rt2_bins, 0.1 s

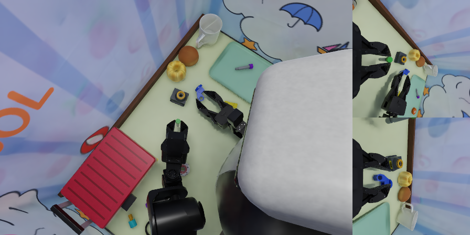R 263 -189 57, 92 -22 -32, -18 -97 14, 40. L 272 -28 136, 39 -69 -60, -87 -49 0, 17. Camera 200 85 871, 12 -17 -98, -82 -58 0

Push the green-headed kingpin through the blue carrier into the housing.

0 127 127 128 127 126 125 146 128 128 128 128 128 128 246
